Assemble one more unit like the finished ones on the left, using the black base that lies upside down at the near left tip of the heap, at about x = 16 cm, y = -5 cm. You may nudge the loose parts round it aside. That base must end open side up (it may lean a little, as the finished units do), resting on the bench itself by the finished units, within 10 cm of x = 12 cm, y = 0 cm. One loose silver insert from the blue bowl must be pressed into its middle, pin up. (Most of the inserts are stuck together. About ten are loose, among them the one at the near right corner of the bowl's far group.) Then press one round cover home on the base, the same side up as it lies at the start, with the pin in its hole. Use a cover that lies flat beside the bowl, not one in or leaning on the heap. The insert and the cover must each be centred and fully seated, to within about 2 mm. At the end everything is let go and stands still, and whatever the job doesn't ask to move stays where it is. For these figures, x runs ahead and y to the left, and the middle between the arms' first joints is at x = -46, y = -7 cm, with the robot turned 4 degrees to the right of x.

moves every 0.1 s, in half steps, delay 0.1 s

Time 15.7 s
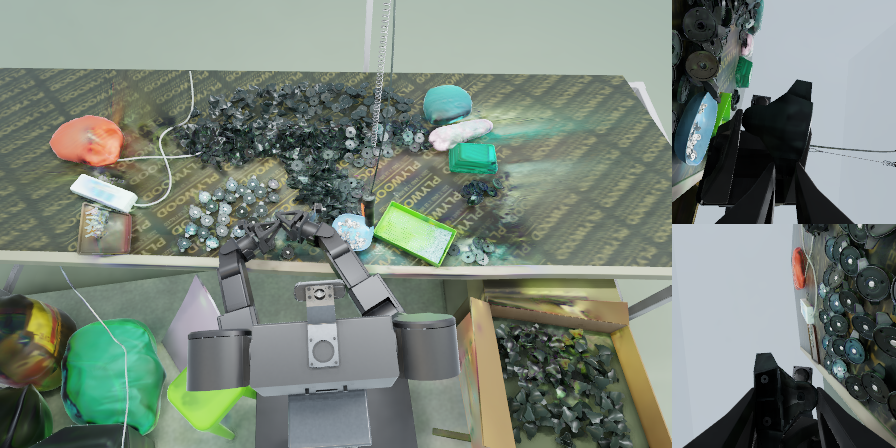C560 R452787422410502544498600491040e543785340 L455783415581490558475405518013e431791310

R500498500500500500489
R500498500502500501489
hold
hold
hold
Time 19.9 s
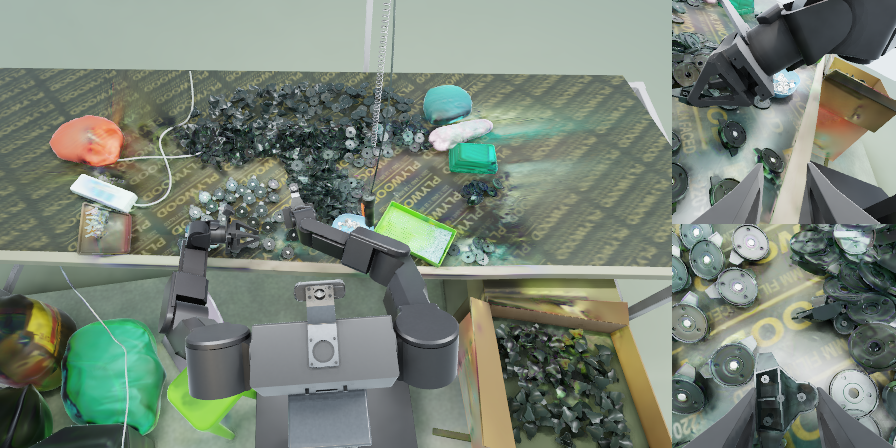C560 R463806437475577558595508530040e540754376 L439787405595530509520462410029e391764332

R497516510506498485490 L497490510514504508500
R493510505503498490490 L501490510511502504500
R493506505 L505486512507500500500e490482513
R492506502 L506490510e486478513
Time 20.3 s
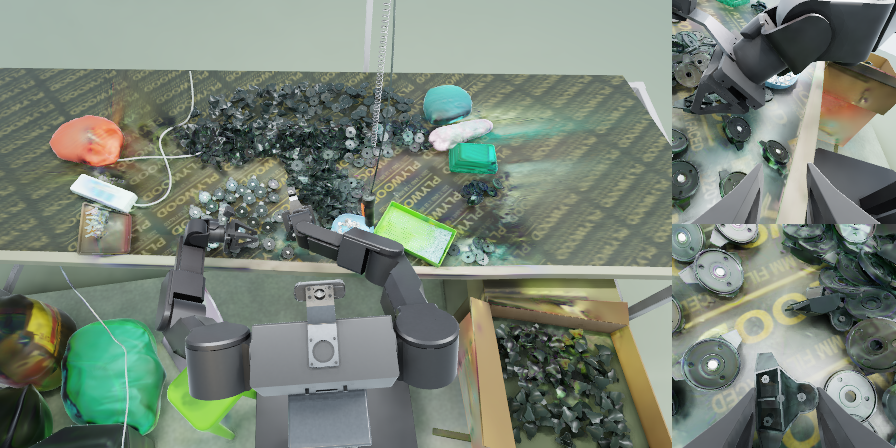C560 R464810438482578560595499530040e536753376 L438787405594534509520470407029e389763333

R495510501 L496490507
R493514500 L496482511
R492512498 L500484512
R491506495 L504488509
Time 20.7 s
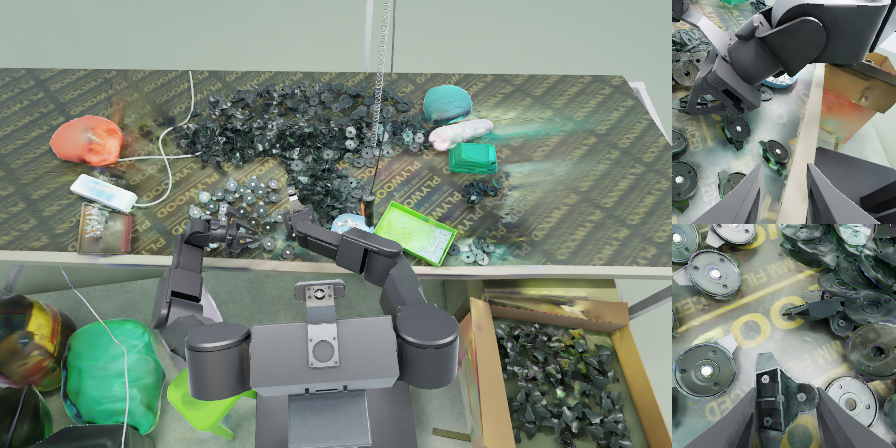C560 R464812439482578561595498530040e535753376 L438787405593535508519470407029e388761334

R492504493 L504494505
R492504493
R492504493
R492504493
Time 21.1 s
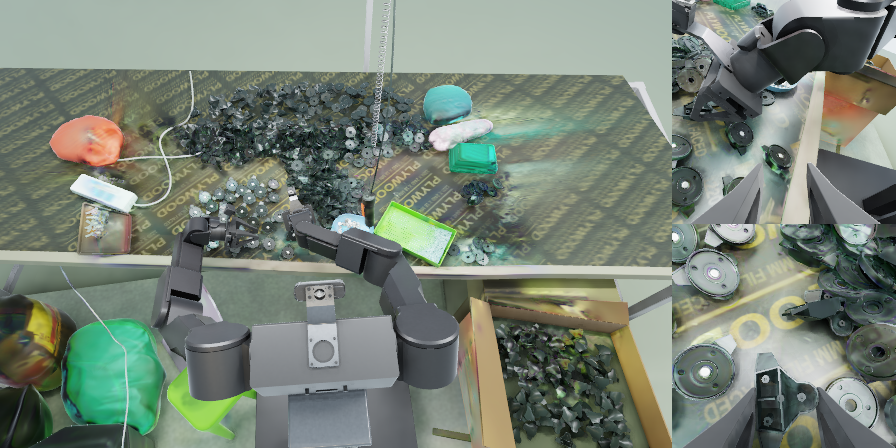C560 R464812440483578561595498530040e535753375 L438786406594534509519471406029e388760334

R492504493
R494504494
R499504497
hold
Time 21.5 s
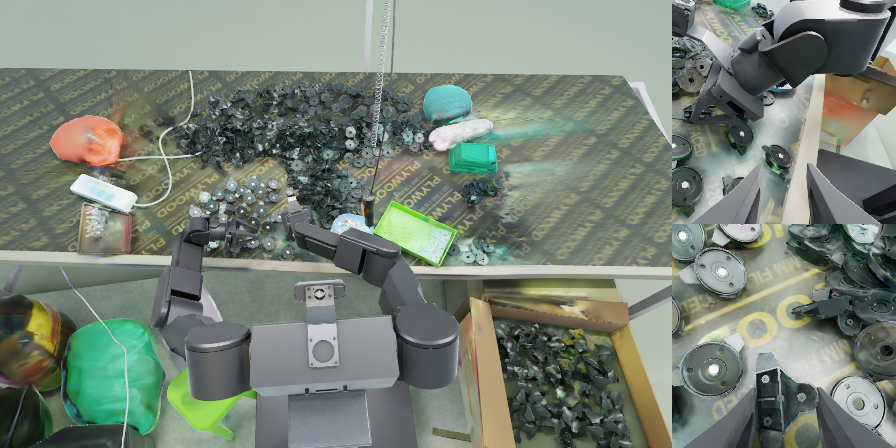C560 R463812439482578560595499530040e534753375 L438786406594534509519471406029e388760334

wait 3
R500506500
R500512500
R501514498
R499510497
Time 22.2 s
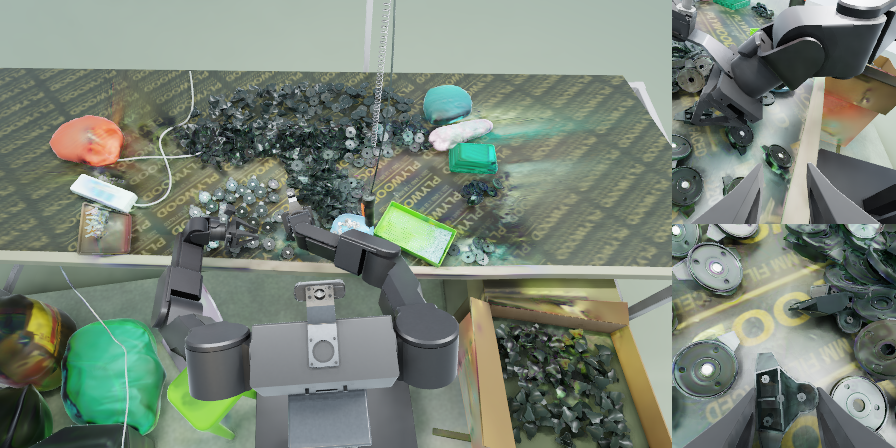C560 R464814439482578560595498530040e534754375 L438786406593534509519471406029e388760334

R497508498
R496508500
R497508498
R498504499
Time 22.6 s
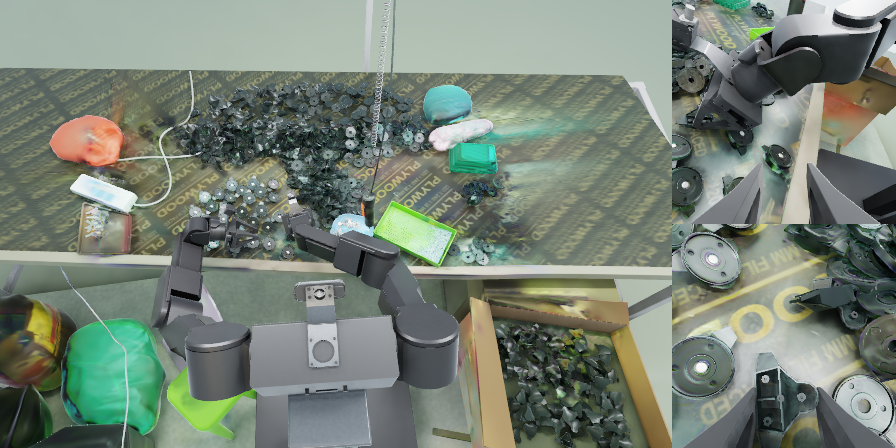C560 R464816439482578561595498530040e533754374 L438786406593534509519471406029e388760334

hold
hold
R496498500
R496498500
R496498500
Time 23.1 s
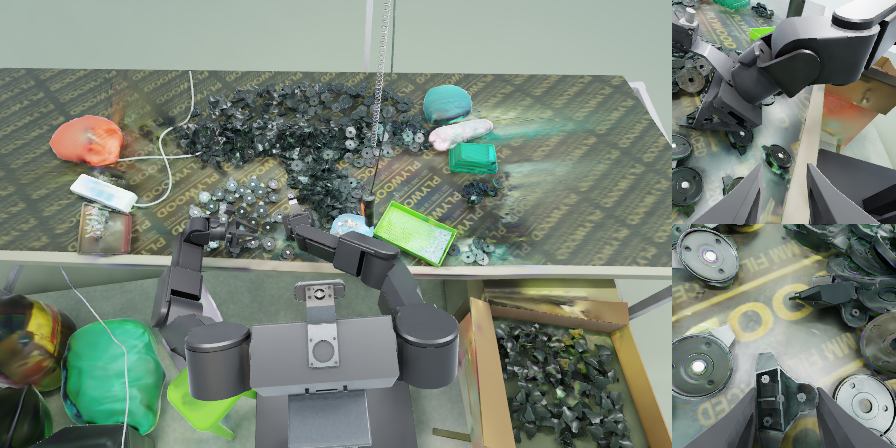C560 R464816439483578560595498530040e533754374 L438786406593534509519471406029e388760334

hold
hold
hold
R500498500500500500516
R502498501500500500516
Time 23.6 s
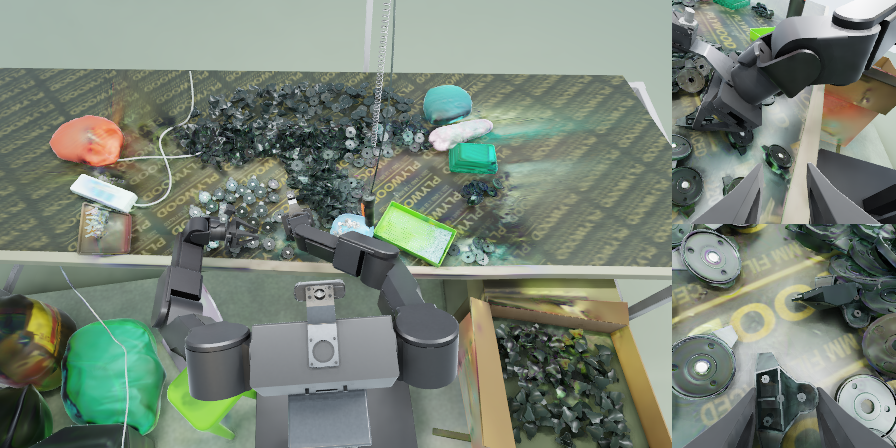C560 R463816439482578560595498530041e533754374 L438786406593534509519471406029e388760334

R500498500500500500512
hold
hold
hold
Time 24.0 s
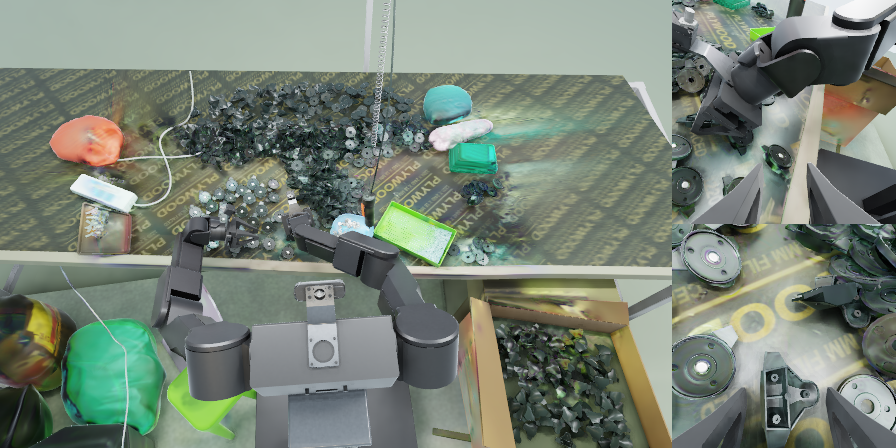C560 R463816439482578560595498530054e533754374 L438786406593534509519471406029e388760334

hold
R502484501 L517504503507504504485
R502470501 L534510506515508511485
R507452481503494502500 L554502515519508507493
R525438473508492502500 L562502513522510506500
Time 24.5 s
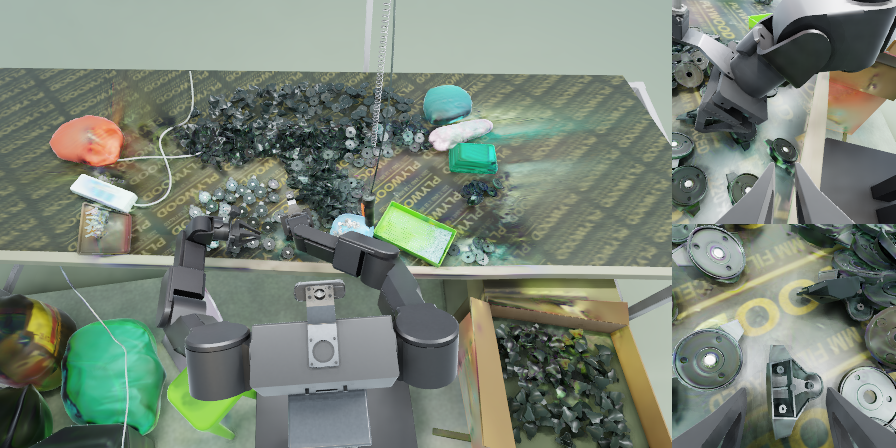C560 R463814436482579559595499530054e534754374 L441789407591541508518478404013e391762335

R531440470510490503500 L557502510520508505500
R529448461509488505500 L552502509519506504500
R526450450509486505500 L547502506520508505500e500496507
R535456444507488504500 L544496507521510508500
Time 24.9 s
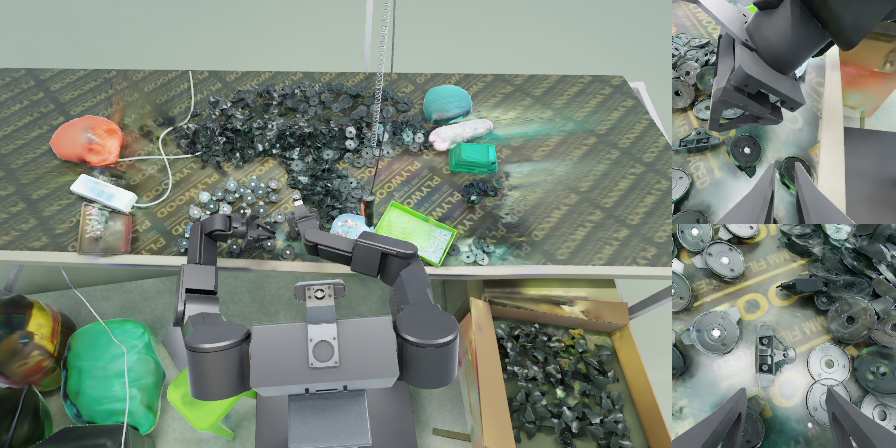C560 R470804430479576562594499534054e547754375 L452793408588547508513492401013e398767337

R524476463503492502500 L528488507516508505500
R524488458503492502500 L542486508516506500500
R537492448502492501500 L546504508519508511500e523510509
R550492434501490503500 L565494507521512503500e528510512
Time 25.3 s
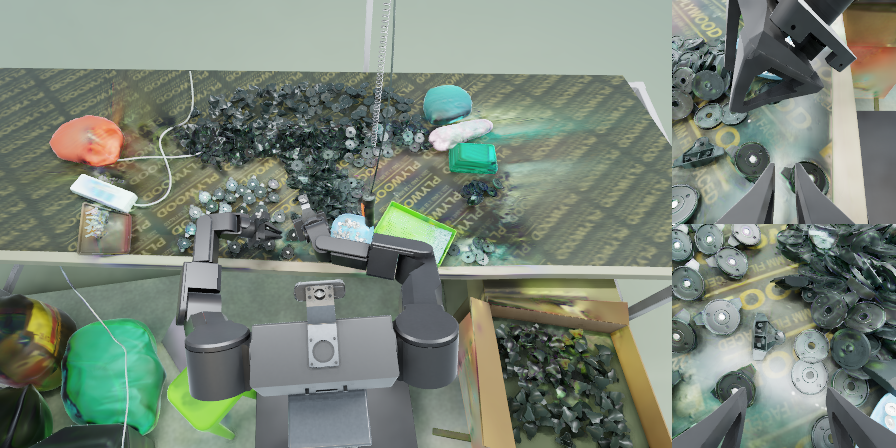C560 R476798423474573564593500538054e557754374 L457794410584554509509504400013e399767339

R539496460e549512480 L541496501512510503500
R529494457 L544492504512508503500
R534488446501494503500 L546502508518508508500
R548482440505490503500 L564500505521512508500e493482519
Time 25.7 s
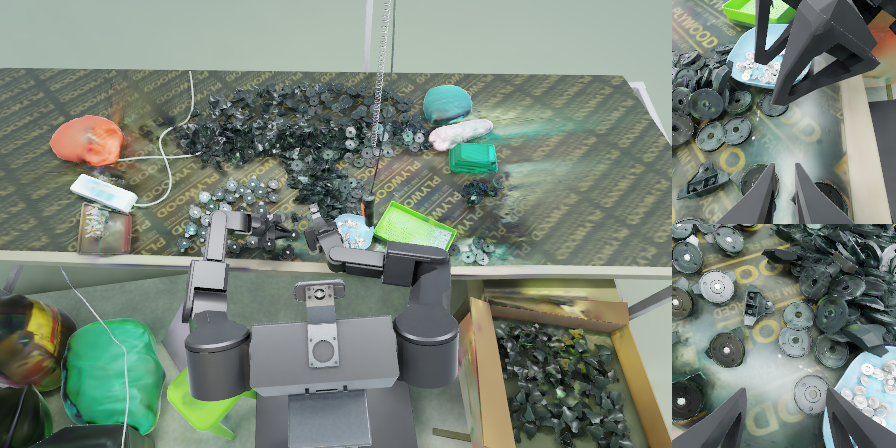C560 R483797416473573563592499539054e566755371 L462796411582557510504512401013e402768340

R544498460 L547496499513510505500e481474517
R536500458 L526504494512512511500
R537488452501494503500 L518512508518504513500
R553486440501492503500e570502459 L542510503519510511500
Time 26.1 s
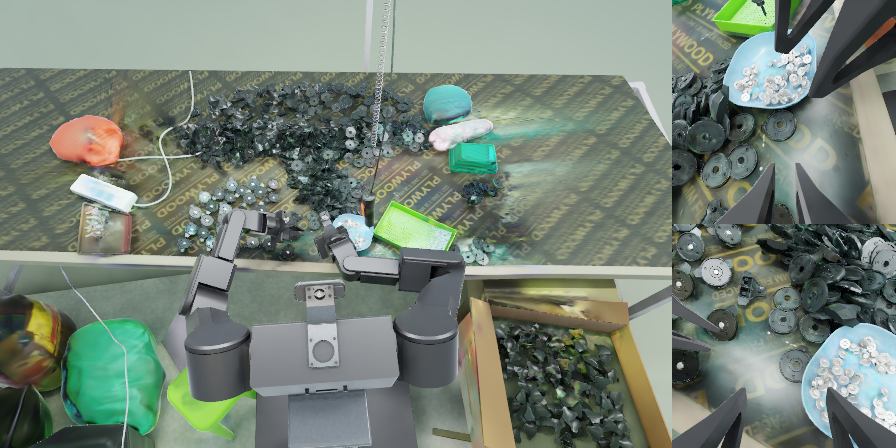C560 R491794408470570564590500543054e577755367 L473797413579561513496525403013e402765344

R548500461 L532504497510508506500e495484516
R542500464499496502500 L541500501510508506500e502484520
R547486467502494504500 L539508504518510513500
R572490459 L546508504519510511500
